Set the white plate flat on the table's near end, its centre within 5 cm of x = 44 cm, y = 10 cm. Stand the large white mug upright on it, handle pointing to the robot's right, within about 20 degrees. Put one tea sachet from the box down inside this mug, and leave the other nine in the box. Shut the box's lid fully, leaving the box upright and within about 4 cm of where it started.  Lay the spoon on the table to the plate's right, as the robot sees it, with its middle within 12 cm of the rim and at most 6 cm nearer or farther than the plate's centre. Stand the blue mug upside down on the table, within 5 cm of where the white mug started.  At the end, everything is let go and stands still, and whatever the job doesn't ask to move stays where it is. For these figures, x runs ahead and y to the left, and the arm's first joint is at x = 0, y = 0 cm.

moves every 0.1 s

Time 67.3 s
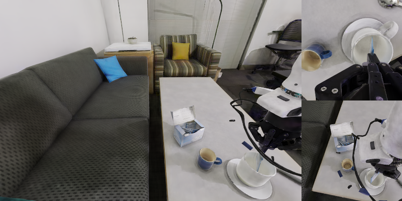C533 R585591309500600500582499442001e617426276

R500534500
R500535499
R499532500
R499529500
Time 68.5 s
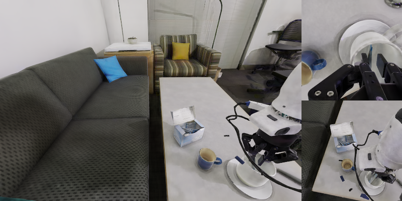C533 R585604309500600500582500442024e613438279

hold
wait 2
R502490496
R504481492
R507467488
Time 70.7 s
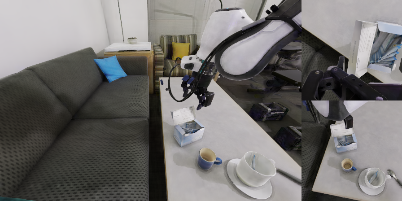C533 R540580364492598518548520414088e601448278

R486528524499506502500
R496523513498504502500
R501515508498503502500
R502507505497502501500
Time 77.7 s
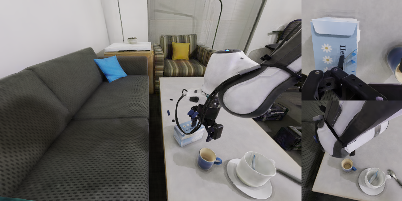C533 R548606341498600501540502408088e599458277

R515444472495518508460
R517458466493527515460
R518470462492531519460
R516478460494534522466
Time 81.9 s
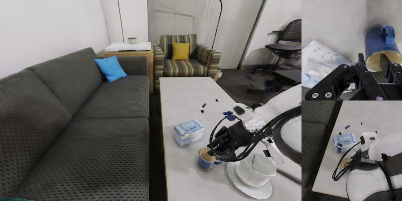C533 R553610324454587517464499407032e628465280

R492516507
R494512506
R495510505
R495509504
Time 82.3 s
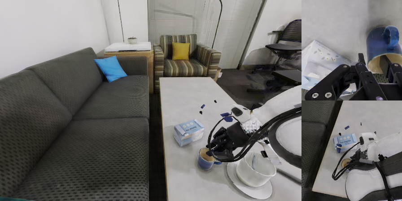C533 R553612325454587517464499407032e627468279

R494509503
R494508502501500500468
R495505502501500500468
R497503502501500500471
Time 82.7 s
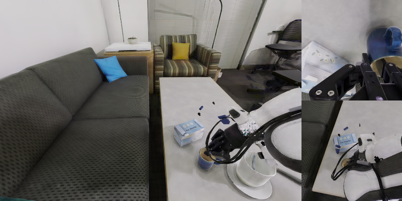C533 R551614325454587518464499407019e626470279

R499500502501500500481
R501499501500500500490
R501499500500500500489
R501499500500500500489
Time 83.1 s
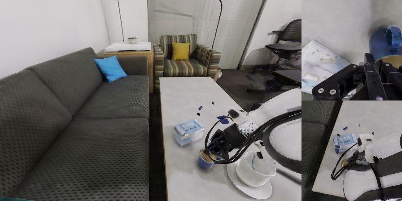C533 R551614325454587518464500407010e625470279

hold
hold
hold
hold
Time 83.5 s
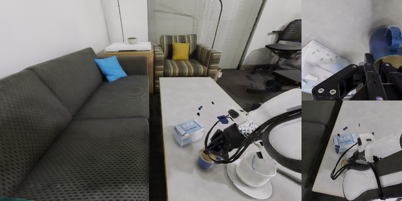C533 R551614326454587518464500407010e625470279

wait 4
R501487499
R502475499
R502448497
R502423495
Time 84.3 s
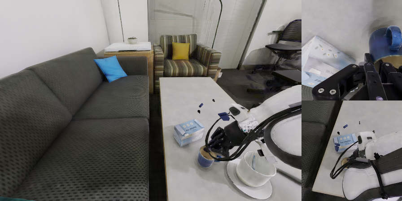C533 R551612326453586519464501407010e625468279

R509406493496502500490
R517398490492505499490
R537420489478515501490
R553444487465523504490
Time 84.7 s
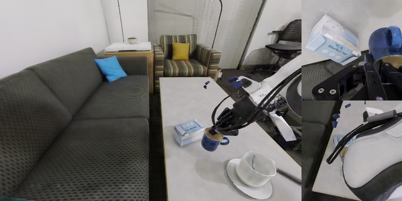C533 R552588329452586518459496409010e630447280

R563468490458531503490
R566482494457536502490
R559490496457538502490
R549492499457540502490
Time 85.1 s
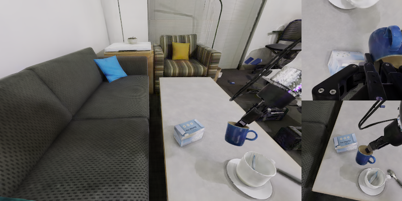C533 R574582327450586494431456442010e649437275

R543492504458541501490
R542492507458542500490
R544493509459542499490
R546495509459543499490
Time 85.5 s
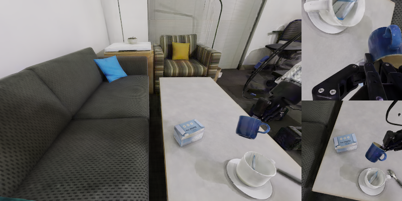C533 R587580329442579482420441496010e654437273

R546496509459544501490
R545497508460544503490
R544499509462546505490
R543501509463547506490
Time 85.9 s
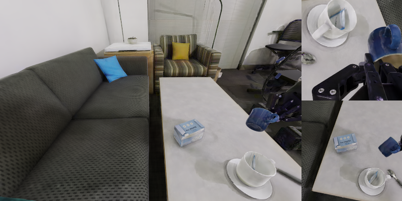C533 R601579332431570483434447552010e660439271

R542501508464548508490
R541501508464548509490
R540499508466549510490
R539499508468550511490
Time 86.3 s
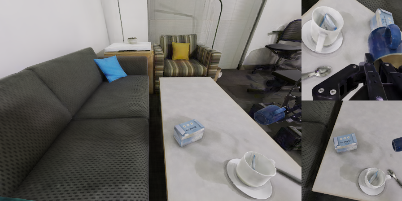C533 R614579335420559501475466591010e668443266

R537499507470550512490
R536501505471551512490
R530518503475544512490
R524533502479537512490
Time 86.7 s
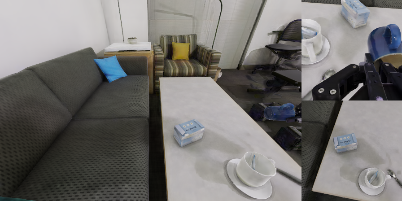C533 R626582337420553527525488596010e677446260

R513557501486524509490
R505575502491514506490
R500578505494508504490
R500575507495505502490
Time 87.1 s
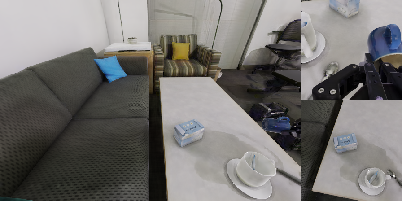C533 R628599336421550536540497592010e678461258

R500560507496502501490e475555511
R501544506e475540512
R501530507
R501521507
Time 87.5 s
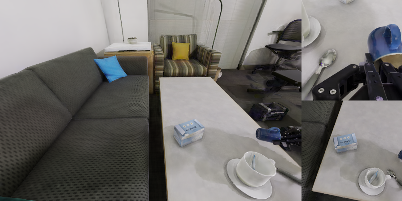C533 R628613337422551537541498591010e674474259

R501517505
R501516503
R501517500497499502490e483515507
R500517499497499502490e482515508
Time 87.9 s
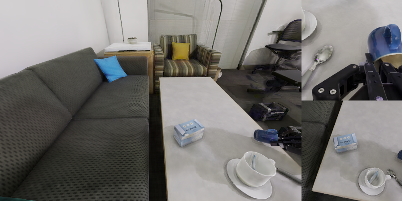C533 R629617338422550537542498591010e671478260

R499513500497499501490
R498508501
R498504501
R499502500
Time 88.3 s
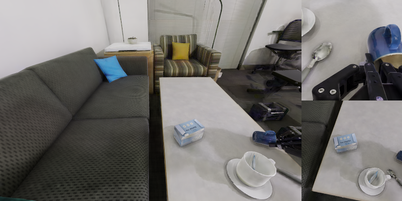C533 R629619338422551537542498591010e668480261

R500502498
R499502498
R499502498498499501522
R499501499498500501522
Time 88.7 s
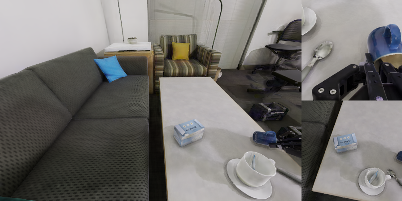C533 R629619338421550536541498591014e668480261

R499500500498500501522
R500501499498500500513
R501501499
R500501498
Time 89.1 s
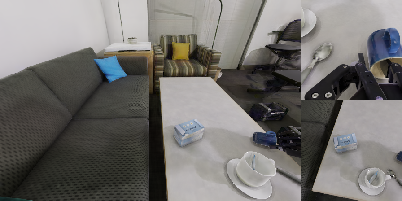C533 R629619338421550535541500591032e667481262

hold
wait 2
R508495495
R516490492
R524482490499500498540
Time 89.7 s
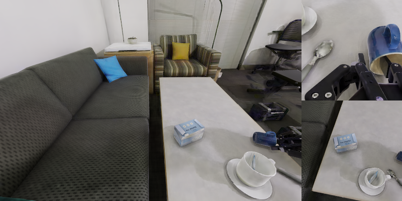C533 R630620337421551535541500591032e667480262

R530473489498500497540
R521467495494500487540
R511464502489500476540
R497463508484499468535e460414540
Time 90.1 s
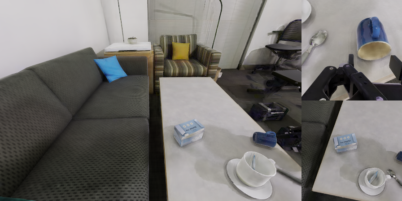C533 R639616338428560535543499590062e670472263

R486462511482498464526e436414546
R481467507481497463517
R484473502482498463508
R487481497483499465500
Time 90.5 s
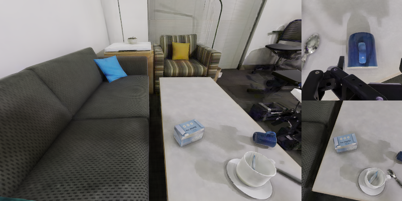C533 R632608346457588520541499591088e645453277

R491488493484500466500
R494495492484500466500
R494499493485500466500
R493504495485500465500
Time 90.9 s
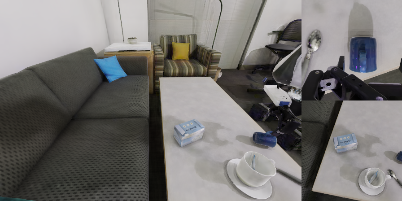C533 R627605347489599505541500591088e613450280

R491510497485500466500
R494519500486499467500
R497526502487499468500
R504528502489499474500
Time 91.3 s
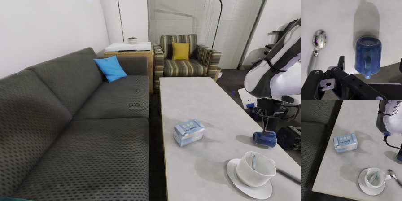C533 R620606347521597490542500591088e588459273

R509528502491499479500
R513523501494498487500
R515518501496499493500e514524502
R515513499497499497500e515512505
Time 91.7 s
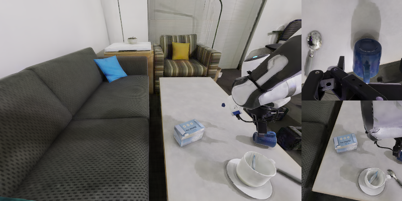C533 R620610348535593487541498591088e584470269

R513509497
R510508496497500501500
R508508494497500502500
R505508494497500502500
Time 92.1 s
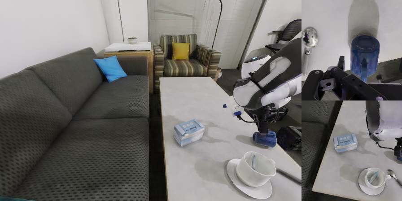C533 R623611349536592486541498591088e587471270

R503506495
R500504497
R498501499
R498500499
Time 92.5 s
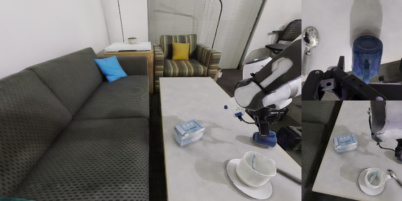C533 R623612348535592484542500591088e588472271

hold
hold
hold
hold
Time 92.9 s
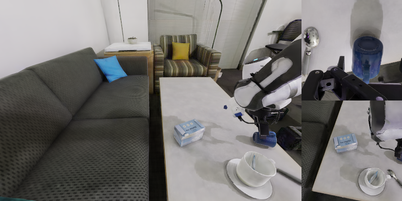C533 R623612348535592484541500591088e588472271

hold
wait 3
R502505497500497500500
R503510495500493500500
R504517494501493500500
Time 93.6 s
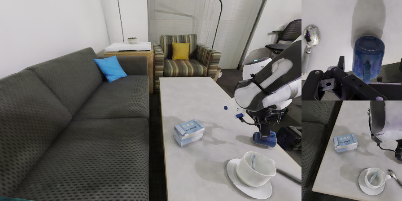C533 R623613347535592484538501593088e588472271

R506521495502494500500
R506522496502496499500
R506521499502497499500e513511503
R503514503e513507503
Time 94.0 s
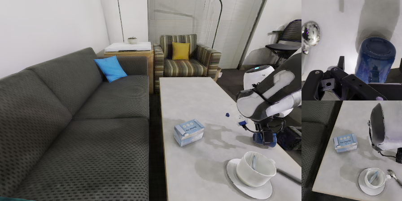C533 R625619344537592485533502594088e589475270

R500509506503500501500
R499504509503502501500
R498503508503502501500
R497503507503502501500
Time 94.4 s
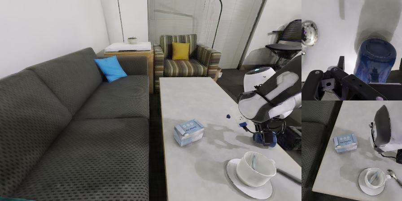C533 R626620344537592486532502595088e591476271

R497503505503502501500
R499503505503501501460
R500502503502501500460
R501501502501501500460
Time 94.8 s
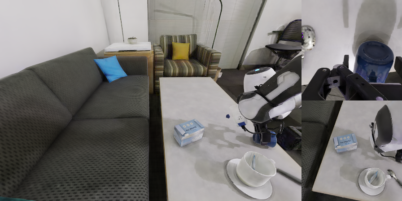C533 R625620345536592487534500594070e592476271

R500501501501500500460
R500501501500500500460
R500501499500500500460
R500501499500500500460
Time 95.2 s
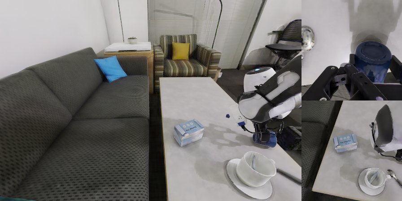C533 R625620346536592487534500594059e592476271

R500490499500500500460
R500479498
R500453497
R500428494
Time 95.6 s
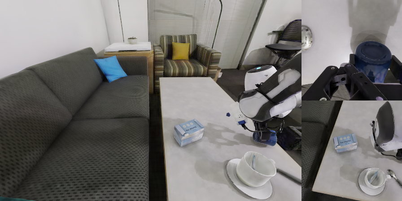C533 R626617347536593489534498594059e591472272

R499405490
R497391486497499500490
R494404483491503511490
R491422480485506522490
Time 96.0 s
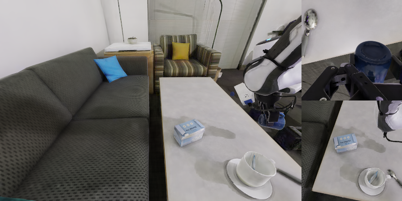C533 R625594350533593488536500593059e589453273

R490449483484510535490e563437518
R488470492487512545490e584460522
R487482500494513550490
R485487507501513551490
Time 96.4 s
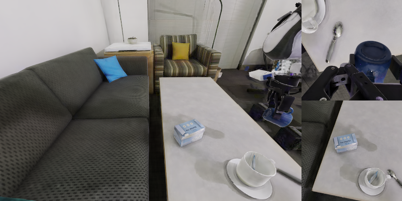C533 R624586349493597475543525587059e609442278

R481489509508514550490
R476490509513514548490
R474489509519515544490
R475489509524516541490
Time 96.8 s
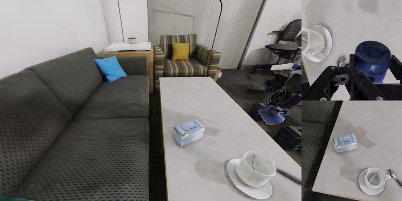C533 R621584353446584494543534584059e634442279

R477492507529518535490
R480495506532521530490
R482497505534523523490
R483497505535525518490
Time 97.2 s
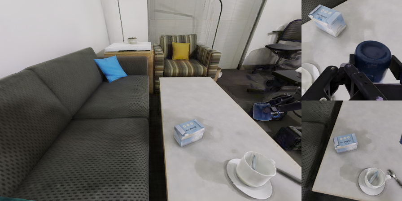C533 R617583358426558534553520582059e653446274

R484505504534527512490
R485515504533529507490
R488540500522520503490
R489562497512512500490
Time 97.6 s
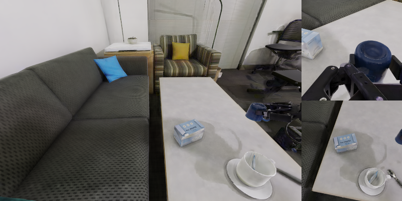C533 R615588360435537566572503570059e666457268

R491565499506505500490
R491560504503502500490
R491546505e470542508
R491535503e469529509
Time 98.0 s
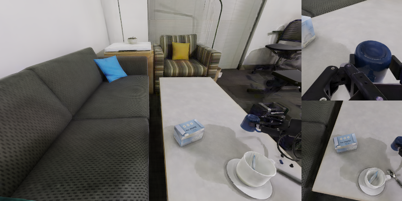C533 R616603359437535570575501566059e664473267

R490526502
R490521501
R491518500
R491518498
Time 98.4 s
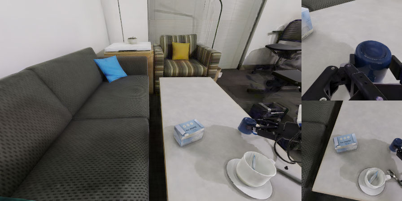C533 R615609361437535570574499567059e659478268

R491519497e476513507
R491519496e475512507
R490515496
R489510498
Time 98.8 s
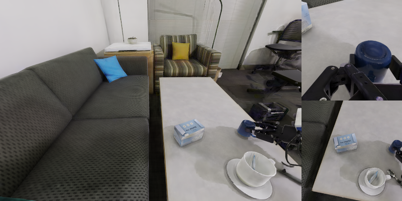C533 R615613360437535570574499567059e656481268

R490506498
R491504498
R492504496
R492504495
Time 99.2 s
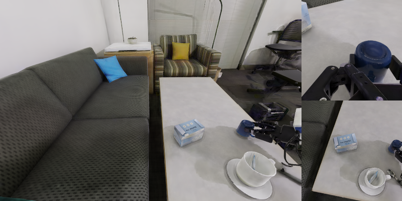C533 R615613361437535570574500567059e654482269

R492503496499499500530
R494502497500499500530
R496500499500500500530
R500500499500500500522
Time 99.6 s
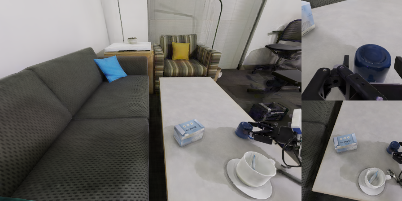C533 R612614360436534569574500568080e653482269

R502500499500500500513
R503500499
R502500499
hold
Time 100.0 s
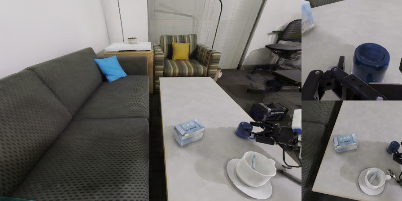C533 R613614360437535569574500568088e653482269

Re498497502
Re498497502
hold
hold
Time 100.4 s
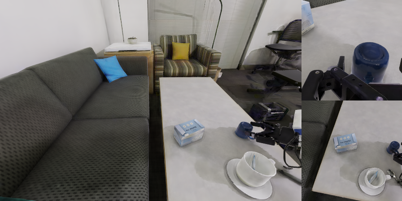C533 R614614360437534569574500567088e652482269

R498499500
hold
hold
hold
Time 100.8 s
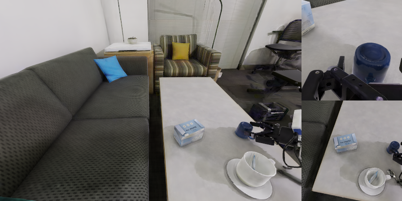C533 R613614360436534569574500568088e652482270

hold
hold
hold
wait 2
R503491495
